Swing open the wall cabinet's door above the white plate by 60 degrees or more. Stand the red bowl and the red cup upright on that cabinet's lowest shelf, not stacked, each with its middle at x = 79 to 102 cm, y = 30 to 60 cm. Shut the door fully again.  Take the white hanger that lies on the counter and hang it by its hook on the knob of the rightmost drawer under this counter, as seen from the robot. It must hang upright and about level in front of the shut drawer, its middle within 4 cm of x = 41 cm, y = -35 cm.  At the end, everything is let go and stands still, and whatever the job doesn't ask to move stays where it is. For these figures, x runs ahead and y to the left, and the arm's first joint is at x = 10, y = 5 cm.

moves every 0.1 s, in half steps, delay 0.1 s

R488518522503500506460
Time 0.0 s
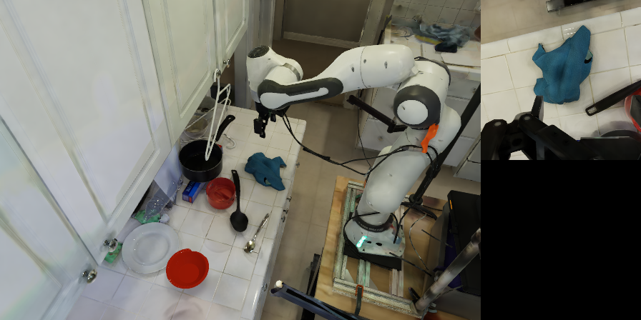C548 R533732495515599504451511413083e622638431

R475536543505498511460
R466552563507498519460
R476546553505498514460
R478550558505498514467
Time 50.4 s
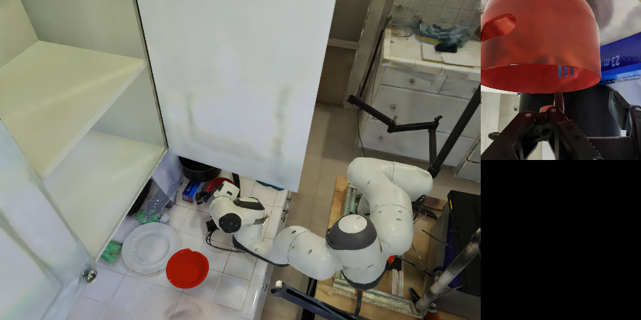C548 R474783466473553580406502467047e583710357

R480530502503496506500
R482526504503496506500
R482524504504496507500
R482526504504496507500
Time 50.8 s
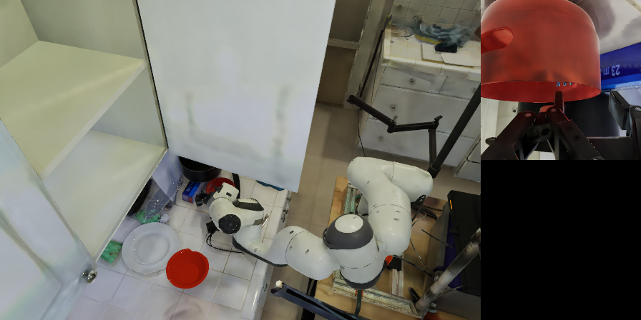C548 R473786467472554580406503466047e581711358

R484524504503498509500e489524505
R484520504503498509500e489522505
R484516504504498507500
R483512503503496506500
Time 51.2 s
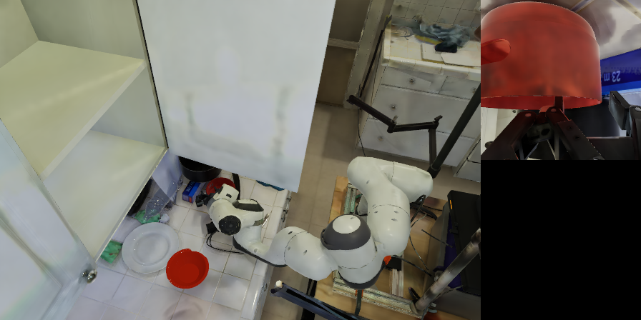C548 R473788467472553580406502466047e580712358

R484510501503496506500
R484510501503496506500
R486510500504496504500
R486510500504496504500
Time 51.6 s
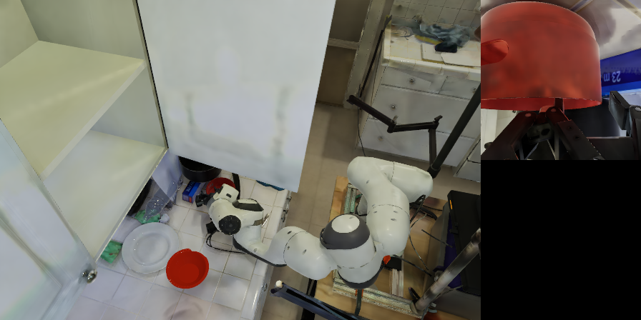C548 R473789467472553580406502466047e580712359

R489508500
R491506503
R494502503
hold
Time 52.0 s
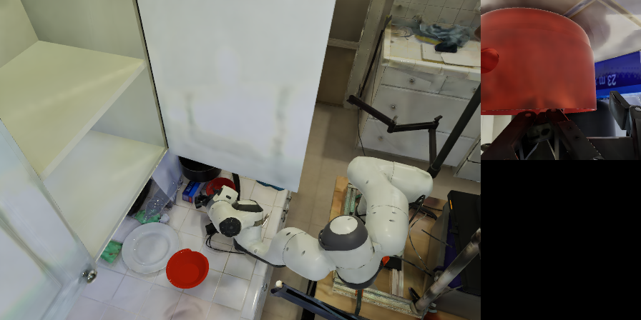C548 R471790467470552580407501464047e580714359

hold
hold
hold
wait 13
R503500497499502499460
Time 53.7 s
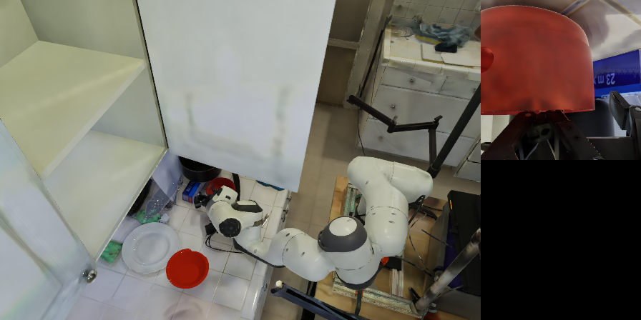C548 R471790467469551580407500464047e579715359

R503500500499502499460
R503500500499502499460
R504502501500502500465
R503502503500502500473
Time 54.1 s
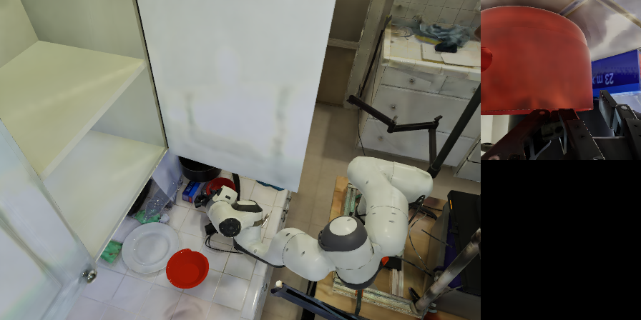C548 R471790467469551580407500464023e579714359

R503502503500500500482
R499492490500500500490
R495486480500500500492
R492464469500500500492
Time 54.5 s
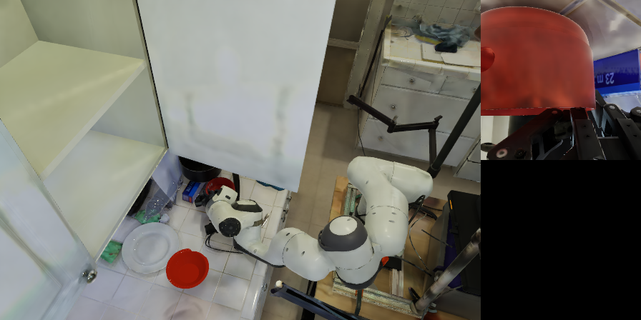C548 R471789467470552580406500465009e580714358

R487444460500500500492
R487422452
R488410447
R491406448500500500492
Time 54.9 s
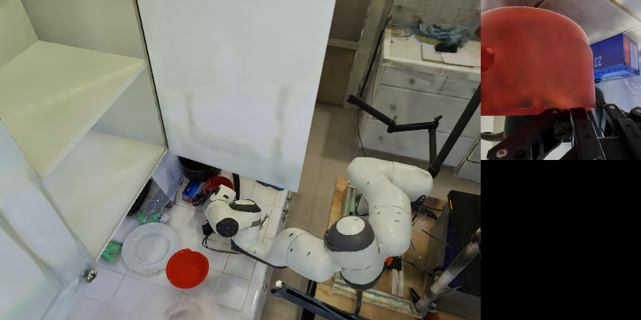C548 R469781462470551581406499465009e583711357

R497408448
R501426458499500499492e534458489
R503442466e528466492
R505464479
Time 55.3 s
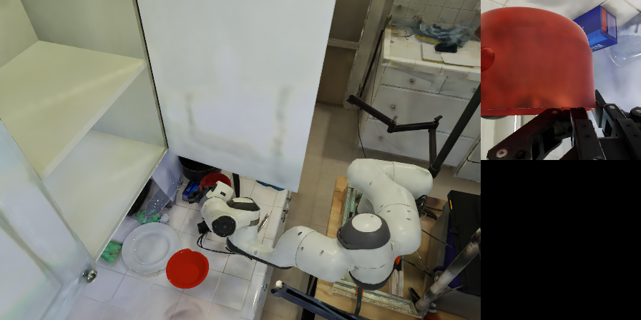C548 R467767455470551581406498466009e588705355

R504478487
R506490492
R504494493
R504496493
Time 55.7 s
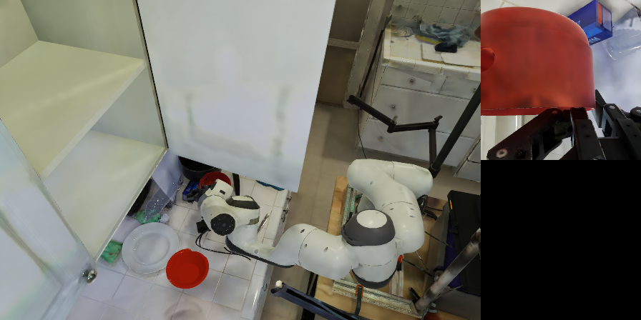C548 R467765454470552580406498466009e589702355

R504496493
R504496493
R504496493
R504496493
R504496496
R501496499
hold
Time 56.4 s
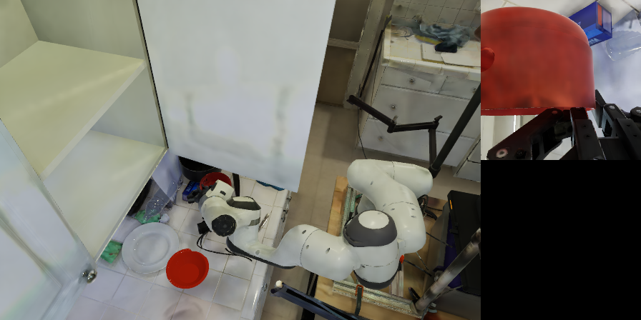C548 R468764453470552580406499465009e590702354

hold
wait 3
R488470464494498503492
R480440428489496503492
R472414393483492503492
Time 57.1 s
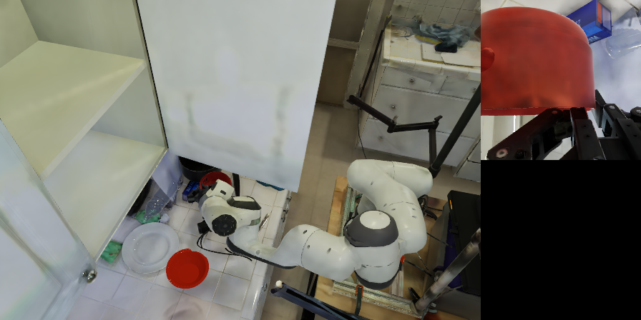C548 R468762452470551580406499465009e591701354

R468404369479490501492
R468404366476490501492
R468406369476490498492
R467406379476490498492
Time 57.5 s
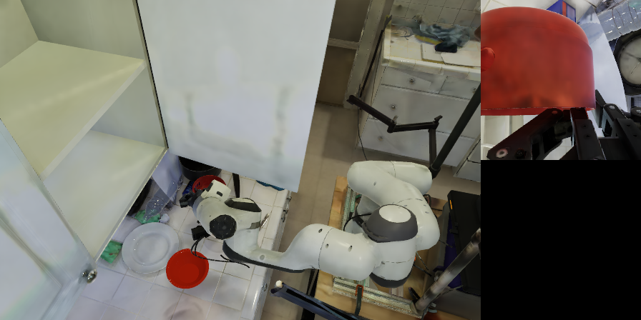C548 R463745431464557574408493461009e599693354

R467402385476488498492
R468396392476484498492
R471390395475482497492
R475382402475478497492
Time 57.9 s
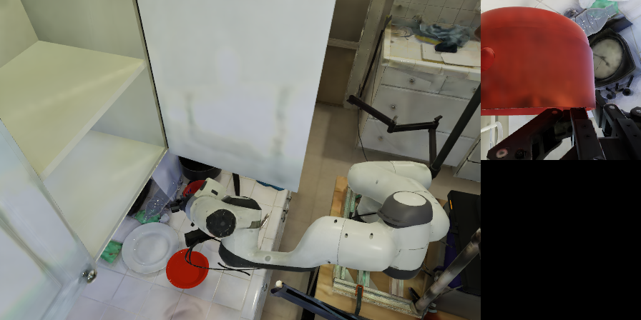C548 R459729415459564565411489455009e604683356

R478376405473476495492
R480370408473474495492
R482368409473472495492
R482364412477472497492
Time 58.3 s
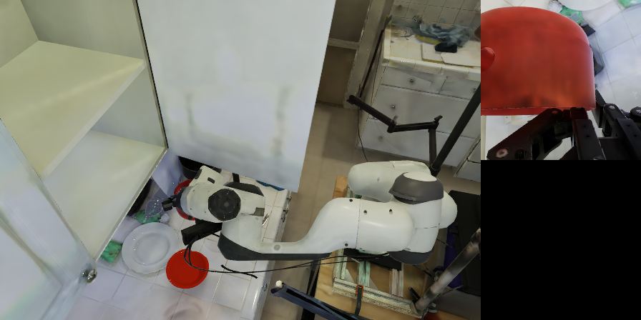C548 R457712403453570554417485447009e607673361

R483362416482472495492
R484358423490474496492
R486352428497474497492
R486350436503476497492
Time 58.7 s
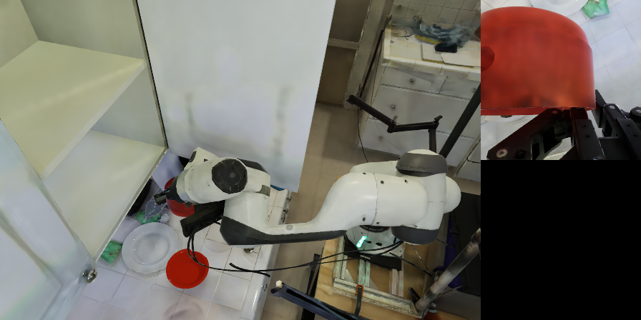C548 R455689390447574541425482436009e608663369

R485348442509478497492
R480356459510480499492
R475362474511482500492
R462382492511486500492
